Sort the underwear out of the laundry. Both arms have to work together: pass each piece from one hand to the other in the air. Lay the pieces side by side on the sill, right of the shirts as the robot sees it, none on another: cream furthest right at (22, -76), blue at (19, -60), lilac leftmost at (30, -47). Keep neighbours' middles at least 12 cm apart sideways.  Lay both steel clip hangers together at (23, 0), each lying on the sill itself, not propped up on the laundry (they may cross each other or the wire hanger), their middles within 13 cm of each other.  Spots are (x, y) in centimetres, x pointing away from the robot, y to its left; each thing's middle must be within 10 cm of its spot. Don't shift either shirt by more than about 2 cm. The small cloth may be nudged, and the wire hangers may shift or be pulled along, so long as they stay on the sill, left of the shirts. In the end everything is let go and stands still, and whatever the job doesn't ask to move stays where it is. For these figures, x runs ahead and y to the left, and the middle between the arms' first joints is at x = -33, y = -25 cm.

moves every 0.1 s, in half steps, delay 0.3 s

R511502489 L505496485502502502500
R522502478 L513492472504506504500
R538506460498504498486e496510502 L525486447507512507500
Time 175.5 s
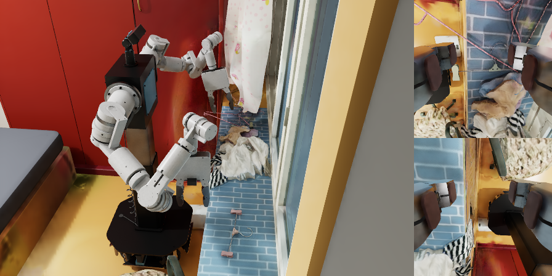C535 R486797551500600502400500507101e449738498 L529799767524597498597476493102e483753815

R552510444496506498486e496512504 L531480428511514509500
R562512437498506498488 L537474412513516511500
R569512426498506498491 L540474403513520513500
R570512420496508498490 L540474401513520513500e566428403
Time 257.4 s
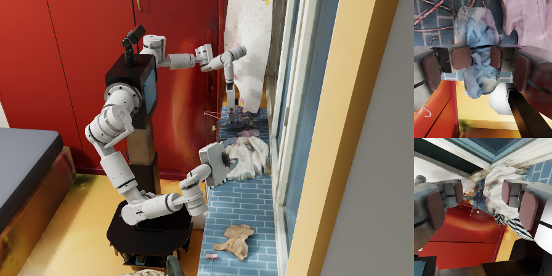C535 R531752588542532585520588457080e428772511 L544807736511599503490504401014e502737799

hold
hold
hold
hold
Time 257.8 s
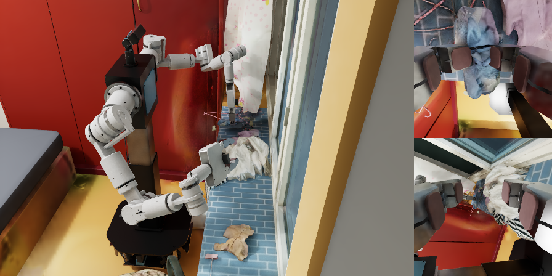C535 R531752588542532585520588457079e428772511 L544807736511599503490504401014e502737799

hold
hold
hold
hold
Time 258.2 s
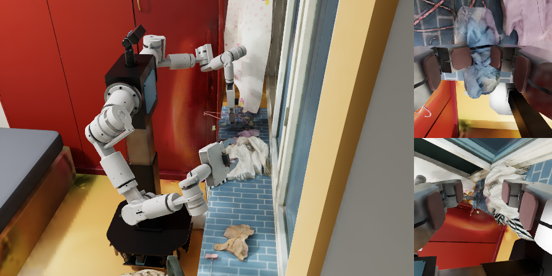C535 R531752588542532585520588457079e428772511 L544807736511599503490504401014e502737799

hold
hold
hold
hold
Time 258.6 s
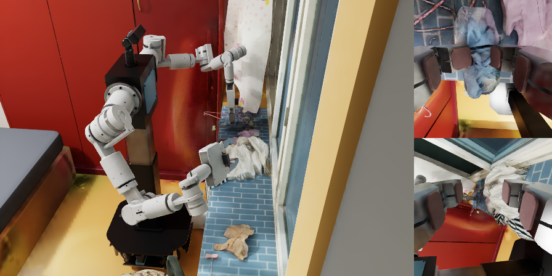C535 R531752588542532585520588457078e428772511 L544807736511599503490504401014e502737799

hold
hold
hold
hold
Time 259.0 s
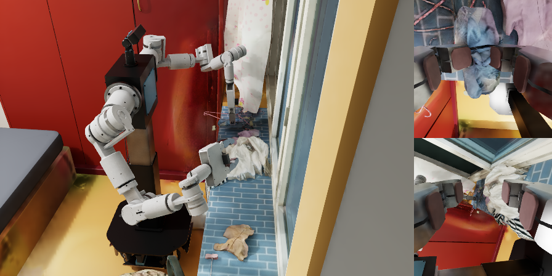C535 R531752588542532585520588457079e428772511 L544807736511599503490504401014e502737799

hold
hold
hold
hold
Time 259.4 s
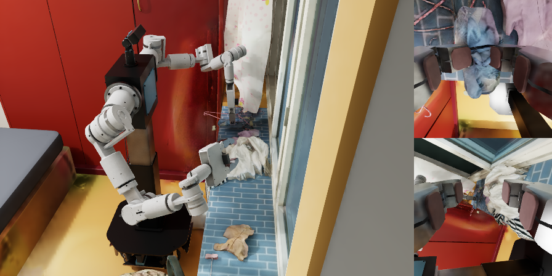C535 R531752588542532585520588457078e428772511 L544807736511599503490504401014e502737799

hold
hold
hold
hold
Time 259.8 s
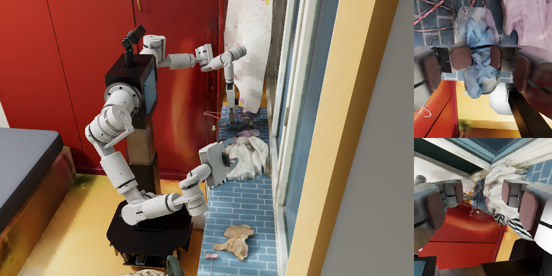C535 R531752588542532585520588457080e428772511 L543807736511599503490504401014e502737799

L500482498
L500462496
L501434492
L499412490
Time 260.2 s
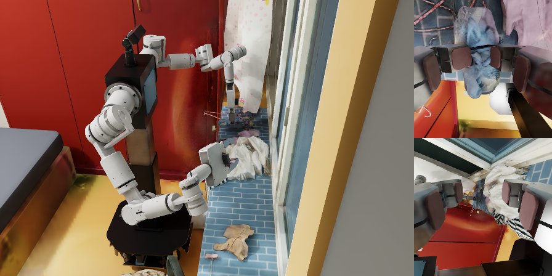C535 R531752588542532585520588457079e428772511 L543805736510599503490504401014e504734797

L500400484
L500396480
R502496520502498500500 L500404466500496500500
R502494538 L503414451498494500500
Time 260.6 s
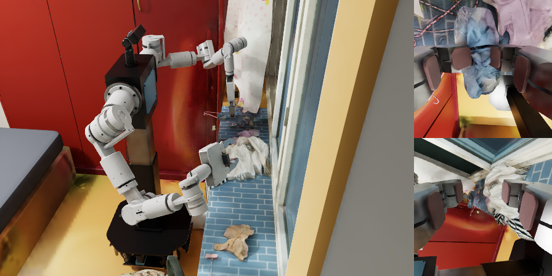C535 R531752588542532585520588457080e428772511 L543789734510599503490504401014e507726793

R502490554504496498500 L503440449492478501500
R501488562506496495500 L503460453488460503500
R501486566506496495506 L503470449486458505500
R501488566504496498500 L502474443486460503500
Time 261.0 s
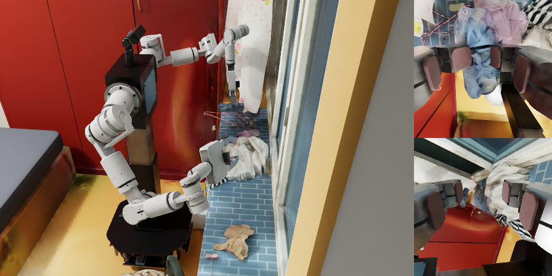C535 R532750594542530586521588458078e429773514 L543771725510600501500501400014e512715783

R501488566504496498500 L501480438486460503500
R501486566506494497500 L501484436486458503500
R501486564506494497500 L501486434486458505500
R503486564504496498506 L503486431486460505500
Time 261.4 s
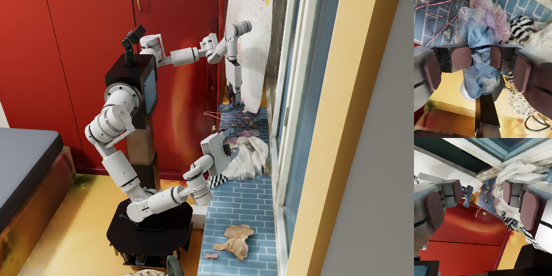C535 R533747610540526588526589463081e432777521 L543765712507599493537491408014e513712774

R501486566504496498500 L503486431486460503500
R501486566506494497500 L501486434486458503500
R500490556504496498500 L501488434486458505500
R501492544504498498500 L503488431488460505500
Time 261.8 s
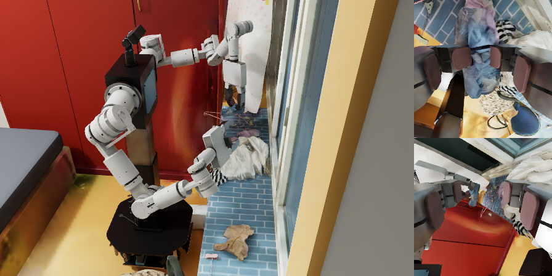C535 R533745622538523590528590466085e435778527 L544762699507599485562484423014e513712767

R501494524 L501486432488460503500
R499498506 L501486432486458503500
L501488438486462503500
L500490444488468503500
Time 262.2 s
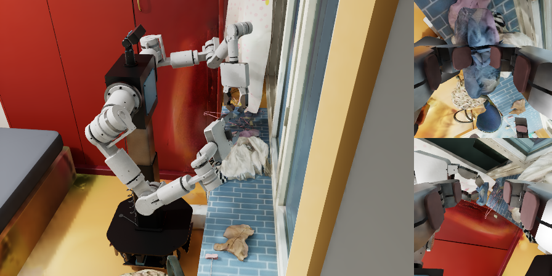C535 R533743631536519591530590469084e437780532 L545759685510597479585481450014e512713759

L500494462492478503500
L499496476496486500500
L501496488498494500500
L500498496
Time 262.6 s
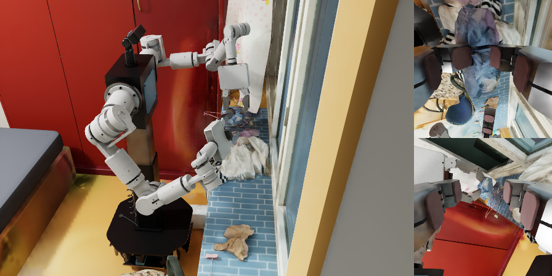C535 R533743631536519591530590469084e437780532 L545757673513595473594480474014e511713753

hold
hold
hold
R506510517501500506500
